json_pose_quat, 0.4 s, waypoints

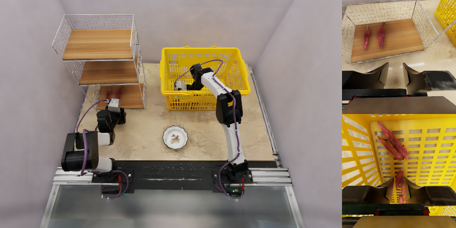R 448 -110 31, -1 41 -91, 100 0 -1, 34. L 342 302 50, 92 -13 -38, -14 -99 1, 44. Camera -162 17 957, 48 -1 -88, 0 -100 1
{"right": {"position": [0.448, -0.110, 0.031], "rotation": [0.152, -0.692, -0.691, -0.143], "gripper": 0.034}, "left": {"position": [0.342, 0.302, 0.050], "rotation": [0.044, 0.829, -0.053, 0.556], "gripper": 0.044}}

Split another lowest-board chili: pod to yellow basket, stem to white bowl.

{"right": {"gripper": 0.035}, "left": {"position": [0.360, 0.334, 0.059], "rotation": [0.027, 0.810, -0.023, 0.585], "gripper": 0.045}}
